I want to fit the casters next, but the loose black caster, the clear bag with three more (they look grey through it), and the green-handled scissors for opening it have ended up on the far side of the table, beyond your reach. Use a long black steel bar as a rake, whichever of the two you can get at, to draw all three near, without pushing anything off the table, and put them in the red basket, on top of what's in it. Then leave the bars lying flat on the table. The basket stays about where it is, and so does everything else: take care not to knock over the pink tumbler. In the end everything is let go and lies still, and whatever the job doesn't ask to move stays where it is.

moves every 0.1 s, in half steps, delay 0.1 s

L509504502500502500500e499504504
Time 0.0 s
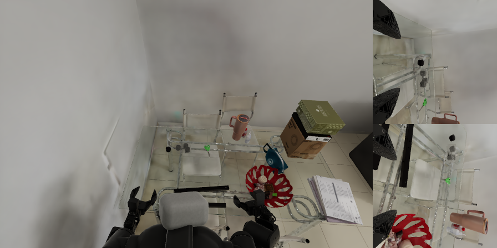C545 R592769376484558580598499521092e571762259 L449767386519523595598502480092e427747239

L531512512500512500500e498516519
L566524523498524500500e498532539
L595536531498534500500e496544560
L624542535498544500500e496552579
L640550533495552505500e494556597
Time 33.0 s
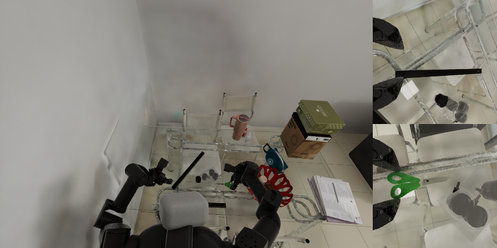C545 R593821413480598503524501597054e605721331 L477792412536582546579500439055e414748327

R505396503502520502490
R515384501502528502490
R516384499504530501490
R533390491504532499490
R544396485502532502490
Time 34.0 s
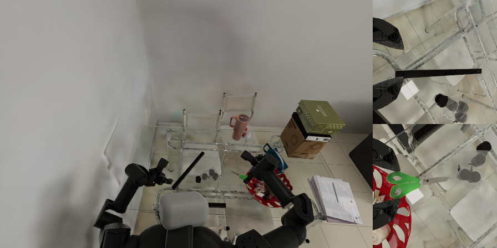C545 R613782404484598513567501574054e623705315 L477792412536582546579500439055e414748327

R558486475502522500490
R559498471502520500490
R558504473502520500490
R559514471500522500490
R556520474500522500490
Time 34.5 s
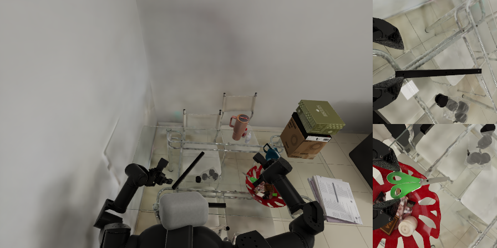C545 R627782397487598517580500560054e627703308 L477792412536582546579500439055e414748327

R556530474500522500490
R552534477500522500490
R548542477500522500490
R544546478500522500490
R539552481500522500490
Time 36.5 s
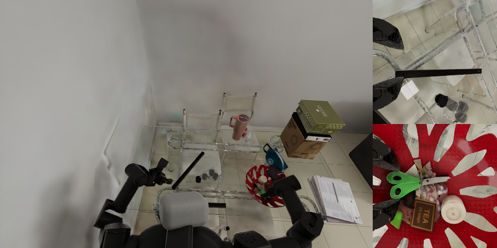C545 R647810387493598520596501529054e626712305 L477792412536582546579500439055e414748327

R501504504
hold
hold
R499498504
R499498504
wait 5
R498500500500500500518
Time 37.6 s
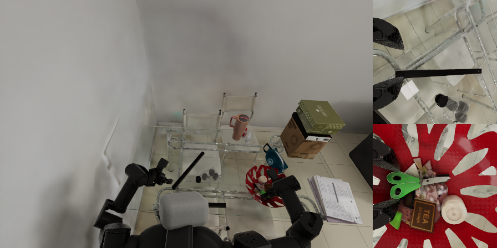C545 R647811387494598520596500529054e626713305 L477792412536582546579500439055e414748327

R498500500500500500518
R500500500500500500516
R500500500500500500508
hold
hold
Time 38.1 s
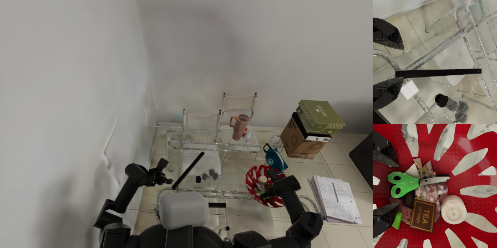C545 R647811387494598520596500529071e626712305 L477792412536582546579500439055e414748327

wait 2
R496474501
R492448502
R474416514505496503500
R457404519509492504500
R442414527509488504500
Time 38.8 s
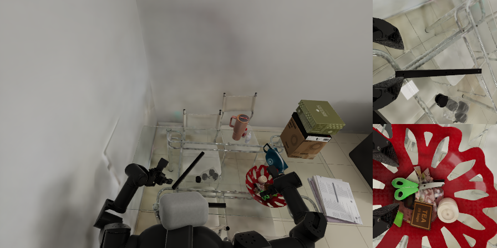C545 R642798389491597521595502531071e628708304 L477792412536582546579500439055e414748327

R440432527509490502500
R436452526507490503500
R442462525506492501500
R440472525507492503500
R434476528507490505500
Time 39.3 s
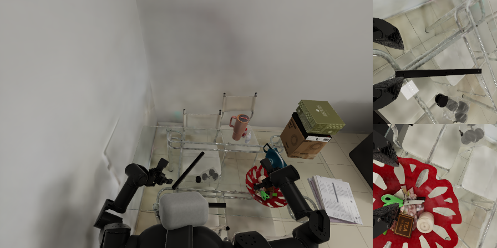C545 R626786395488596526592501539071e628705303 L477792412536582546579500439055e414748327

R436482526505492503500
R433484529505492503500
R431488529507492503500
R434492528507492503500
R434500526505492503500
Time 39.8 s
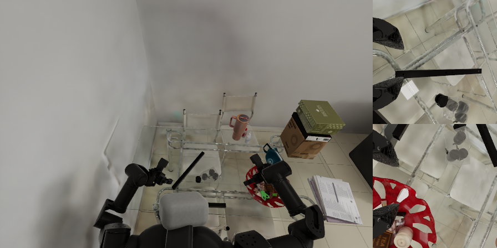C545 R610782402484594530589501545072e626707308 L477792412536582546579500439055e414748327

R434506526505492503500
R433508529505492503500e487504525
R434514528505492503500e485504528
R441518529504492501500
R440520527505492503500
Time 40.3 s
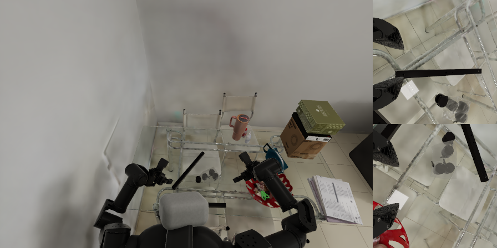C545 R594784409479592533586501551072e622711314 L477792412536582546579500439055e414748327

R441526529505492503500
R447532528504494501500
R446540526502492502500
R448542525503492503500
R454548524503492503500
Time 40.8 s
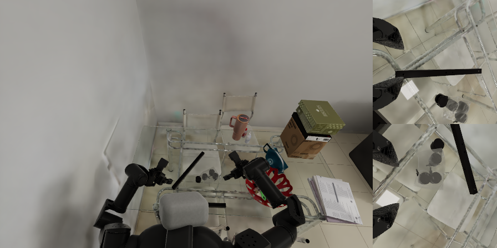C545 R579791418475590536582500557072e617716320 L477792412535582546579500439055e414748327

R458550523503494503500
R475536509
R481532508500496500500
R485534515
R480538510500496500500
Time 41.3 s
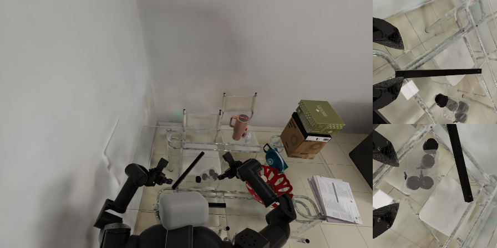C545 R572800423472588537580500560072e612720324 L477792412535582546579500439055e414748327

R487526507
R495524503
R495522503
R494522501
R496520501
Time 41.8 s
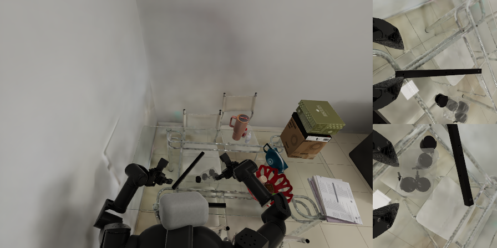C545 R569804425471588537579500561072e609723326 L477792412535582546579500439055e414748327

R496516501
R498516500
R498516500
R498516500
R498512498
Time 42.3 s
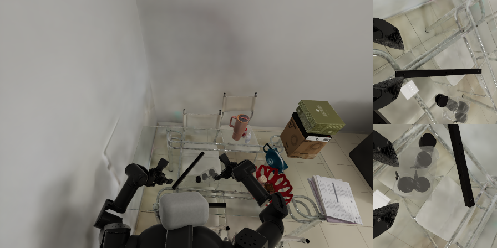C545 R568807427471588537579500561072e607724327 L477792412535582546579500439055e414748327

R500508498
R502506498
R501506496
R499504496
R499504496
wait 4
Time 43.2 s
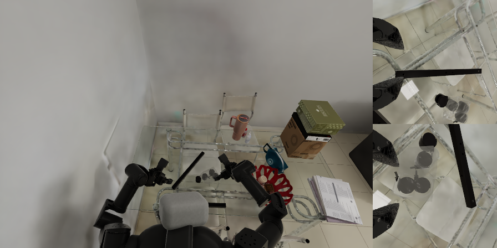C545 R568808426471588537579500561072e606724328 L477792412535582546579500439055e414748327

hold
R497514507
R492528512
R488534511
R491530508
R493526508
R495518505
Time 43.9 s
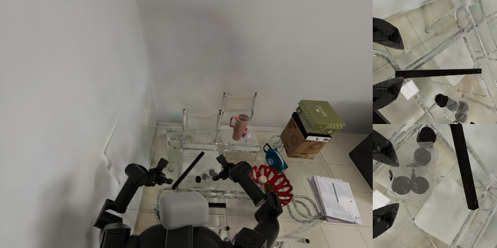C545 R566814429472588537579500561072e602727330 L477792412535582546579500439055e414748327

R495514505
R497512505
R497512505
R497510505
R497510505
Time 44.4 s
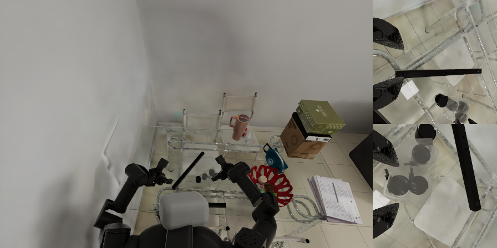C545 R565817430472588537579500561072e600728331 L477792412535582546579500439055e414748327

R497510505
R497508503
hold
hold
hold
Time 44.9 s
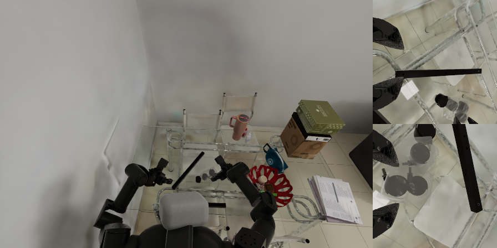C545 R565819431471588537579500561072e598728332 L477792412535582546579500439055e414748327

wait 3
R500500500500500502460
R500500500500502502460
R504500499500502500460
R503504495500500498460
R503504495500500500460
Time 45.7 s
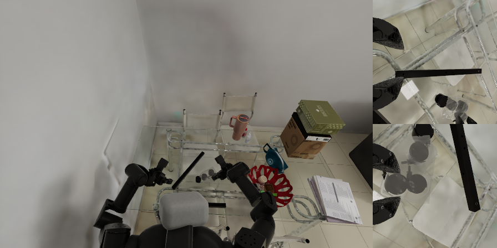C545 R564818431471588538579500561044e598728332 L477792412535582546579500439055e414748327

R503504497498500500460
R503504497498500500460
hold
hold
hold
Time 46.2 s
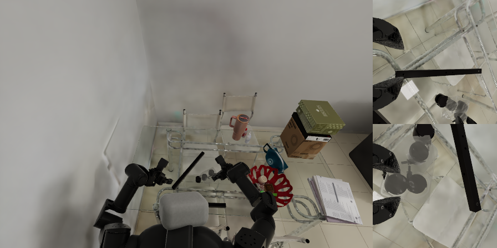C545 R564819431471588537579501561044e599728332 L477792412535582546579500439055e414748327

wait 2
R513482503
R524464505
R526424507502508500490
R513386512506514501490
R508366509509520502490
R516364501507524505490
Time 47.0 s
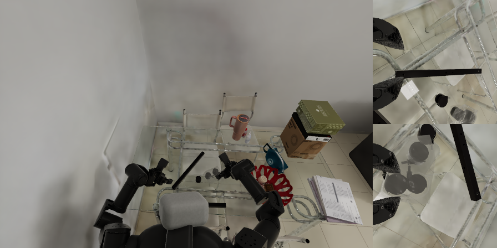C545 R571807428476590537584500554044e604724330 L477792412535582546579500439055e414748327

R530372489507526505490
R543380483507526503490
R552400477507524503490
R555414478507524505490
R557434478505522503490e538478465
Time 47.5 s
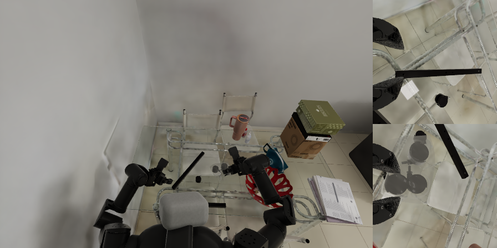C545 R584781419486590542595500532044e613721323 L477792412535582546579500439055e414748327

R553444480507518503490e543466464
R565456478504518499490
R559462477504518501490
R557468478505518503490e539466453
R562472476504518501490e544454448
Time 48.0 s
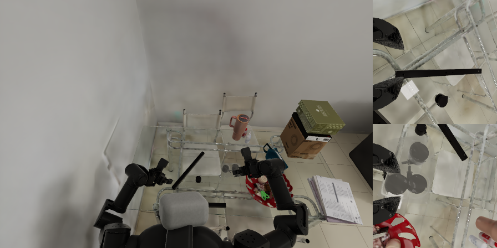C545 R598772412491589546599502516043e621716313 L477792412535582546579500439055e414748327

R567480471502516498490
R560480473504516499490
R562486473504516501490
R564490472504516499490
R561498471502518500490e524456448
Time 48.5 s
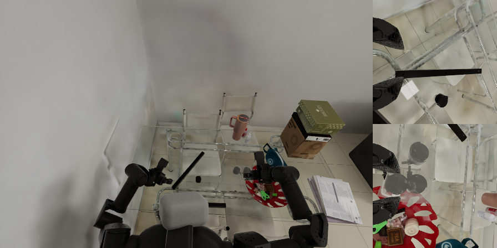C545 R615771403499589546600500502043e629707301 L477792412535582546579500439055e414748327

R557502471502518502490e522452450
R561510469502516500490
R557512471502516500490
R553518472502516500490
R554522474502516500490
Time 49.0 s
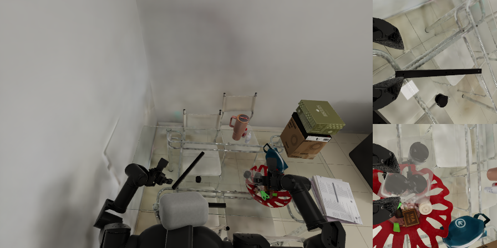C545 R631775395507588547599500486043e633698290 L477792412535582546579500439055e414748327

R549532471500514500490
R546536474500516500490
R542542479502516500490
R541546481502516502490
R535552482500516502490
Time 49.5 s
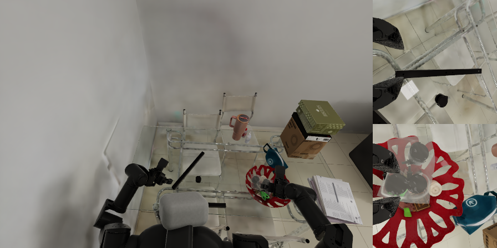C545 R643786388513588545596500472043e633693285 L477792412535582546579500439055e414748327

R530554487502516500490
R512532497502510500490
R504530499500508502490
R506526509504508501490
R507532505504508501490
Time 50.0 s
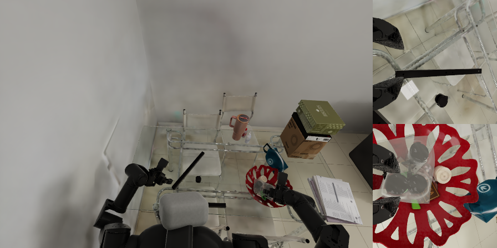C545 R649797385518589543593500462043e633696285 L477792412535582546579500439055e414748327

R503520505
R502514508
R499510513
R496510511
R497506513
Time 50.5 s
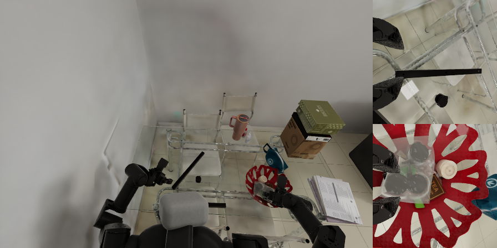C545 R650803384518589542592500461043e633699286 L477792412535582546579500439055e414748327

R499502513
R497502513
R497502513
R497504513
R496502511
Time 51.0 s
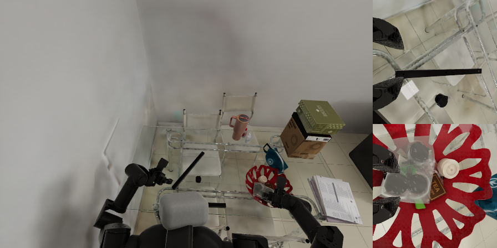C545 R650806384519588543592500461043e633701286 L477792412535582546579500439055e414748327

R496498509
R493498508
R493496508
R493496508
R493496508
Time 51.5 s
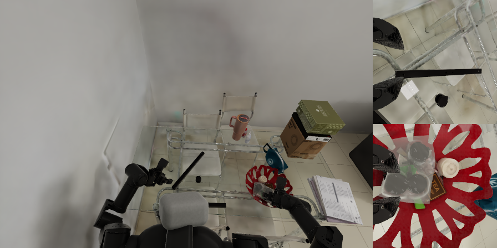C545 R650806384519588543592500460043e633702286 L477792412535582546579500439055e414748327

R495496507
R495496507
R497496505
R499498504
hold
hold
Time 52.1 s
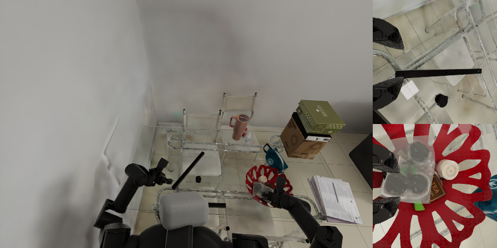C545 R649806385518588544592500461043e633702286 L477792412535582546579500439055e414748327

hold
hold
R502498502500500500520
R502498500500500500520
R500498502500500500518
R500500500500500500508
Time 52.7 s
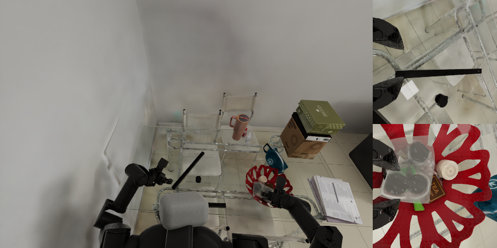C545 R649806385518588544592501461057e633702286 L477792412535582546579500439055e414748327

hold
hold
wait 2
R498474500
R494450501
R476422511
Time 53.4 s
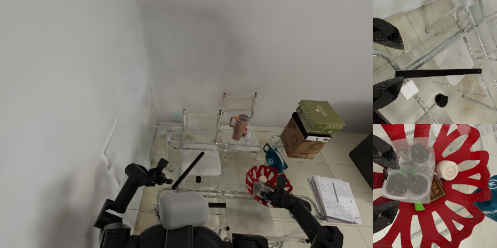C545 R649803385518588543592501461062e633700286 L477792412535582546579500439055e414748327

R454410516500496498500
R439426521502492500500
R438444524502494500500
R434466518500494500500
R429472523502494502500
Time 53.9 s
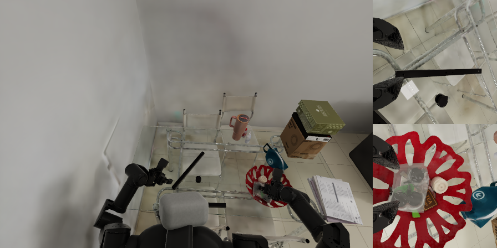C545 R638787388518588543593499463062e633694285 L477792412535582546579500439055e414748327

R429482521
R427488522500496502500
R423492523500494502500
R425494524502494502500
R425498522502494502500
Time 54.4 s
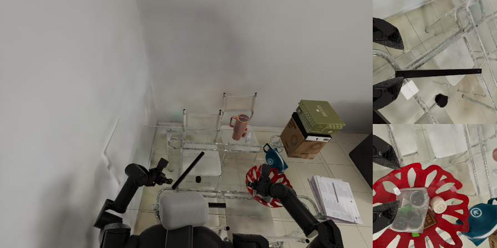C545 R621784393516588544594499467062e632701289 L477792412535582546579500439055e414748327

R425500522
R425504520500494502500
R423506521500494502500
R427508520500494502500
R427510522500494502500
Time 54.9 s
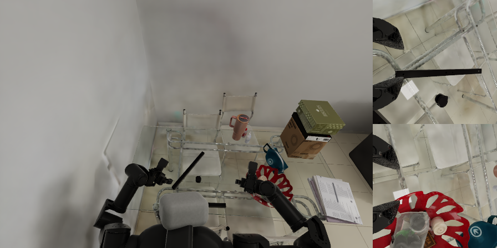C545 R603785398514588545595500470062e629712295 L477792412535582546579500439055e414748327

R431512521
R428512519500496502500e477532536
R428514519500494502500e477528536
R431514521500494500500
R431516521500496500500
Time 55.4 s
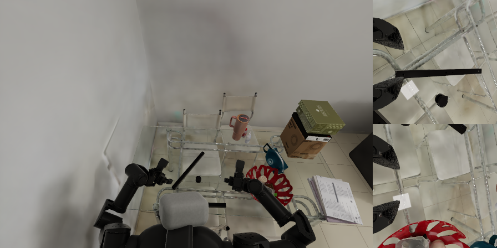C545 R586788402512588545597500474062e623721304 L477792412535582546579500439055e414748327

R433516520500496500500
R432518519500494500500
R432520519
R432520519500496500500
R432520519
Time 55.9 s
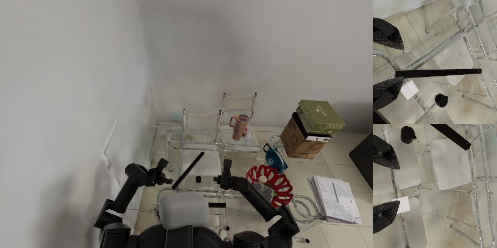C545 R569793407510588546598500478062e614730313 L477792412535582546579500439055e414748327

R435522520500496500500e467512536
R432524519500494500500e467508536
R434522518500494500500
R432524519
R435524520500496500500
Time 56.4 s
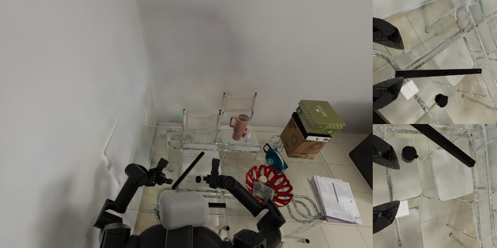C545 R551799412508588546598501482062e603735322 L477792412535582546579500439055e414748327

R436526518500494500500
R462516512
R468514511
R466514513
R457516511500496500500
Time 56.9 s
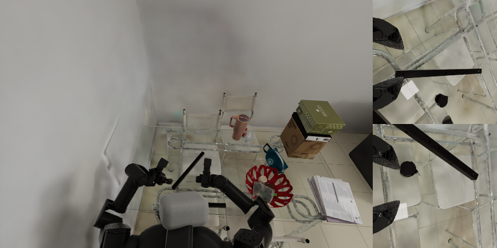C545 R540804416507588547599500484062e595737327 L477792412535582546579500439055e414748327

R475512507e487494515
R483510508e491492514
R485510507
R483510506
R485508507
